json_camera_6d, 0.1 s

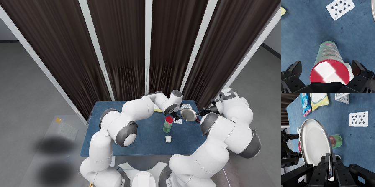R 488 180 1025, -75 37 56, 65 58 49, 3. L 262 212 1070, 4 65 76, 78 46 -43, 85. Camera 1150, -3 -66 -75
{"right": {"position": [0.488, 0.180, 1.025], "rotation": [0.140, -0.731, 0.668, 0.651, 0.576, 0.494], "gripper": 0.003}, "left": {"position": [0.262, 0.212, 1.070], "rotation": [0.626, -0.608, 0.489, 0.779, 0.455, -0.431], "gripper": 0.085}}

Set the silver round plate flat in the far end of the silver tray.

{"right": {"position": [0.438, 0.172, 1.027], "rotation": [0.145, -0.734, 0.664, 0.653, 0.575, 0.493], "gripper": 0.000}, "left": {"position": [0.232, 0.184, 1.037], "rotation": [0.548, -0.662, 0.512, 0.826, 0.332, -0.455], "gripper": 0.078}}
